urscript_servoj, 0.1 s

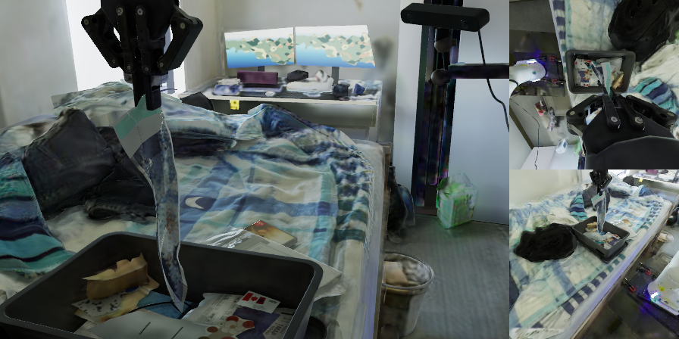R joints 1 -10 5 -94 0 87 93, 509 55 403, 0 0 -100, 100 2 0, 9. Camera 206 490 521, 35 -86 -36, -92 -38 0
servoj([0.0143, -0.1693, 0.0822, -1.6430, 0.0019, 1.5218, 1.6216])
rq_move(230)

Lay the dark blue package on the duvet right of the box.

servoj([0.0110, -0.1700, 0.0802, -1.6435, 0.0019, 1.5213, 1.6165])
rq_move(255)
